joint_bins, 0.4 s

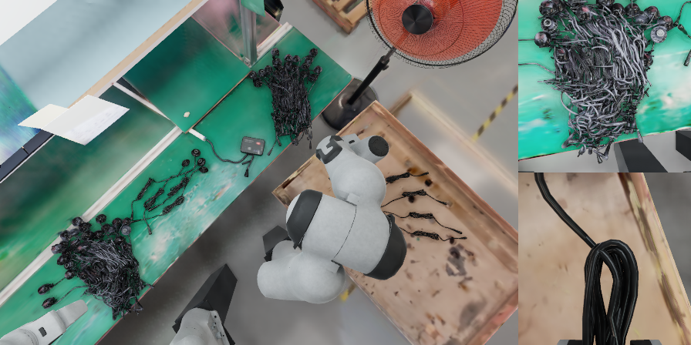R joints -33 15 -31 -145 23 155 -116, 178 -647 229, 2 2 -100, 97 -22 1, 22. L joints 11 -37 18 -155 10 120 65, 307 397 453, 4 -3 -100, 0 -100 3, 78. Camera 226 -239 1246, 13 -10 -99, -59 -81 0

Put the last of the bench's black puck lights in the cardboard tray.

96 164 157 153 152 140 103 40 128 128 128 128 128 128 128 255
